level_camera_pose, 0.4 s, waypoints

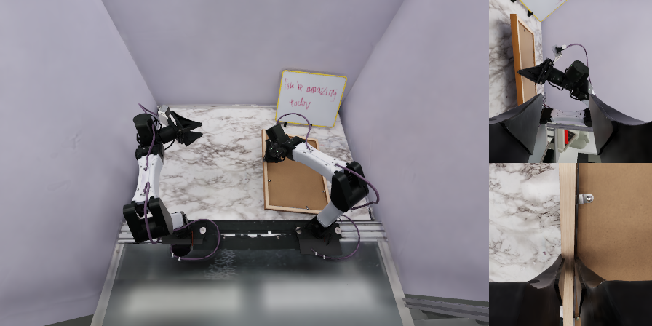R 112 846 504, -25 85 47, 96 29 -1, 14. L -177 633 515, 78 12 61, 13 -99 2, 60. Camera 959, 1 87 49, 100 -1 0
R528711376475585547596529499014 L456658379578512561513401502060

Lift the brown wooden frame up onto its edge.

R522691376451573547583555502000
